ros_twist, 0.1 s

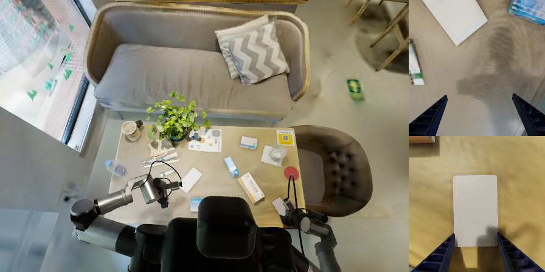R 152 -438 13, 33 21 -92, 52 -86 -1, 59. L 230 250 92, 5 -16 -99, -95 -33 0, 94. Camera 69 32 1355, 38 1 -92, 3 -100 0

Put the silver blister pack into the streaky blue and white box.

right_twist: {linear: {x: -0.004, y: -0.001, z: 0.006}, angular: {x: 0.02, y: 0.02, z: 0.02}}
right_gripper: {position: 0.054}
left_twist: {linear: {x: 0.000, y: 0.000, z: 0.000}, angular: {x: 0.00, y: 0.00, z: 0.00}}
left_gripper: {position: 0.095}
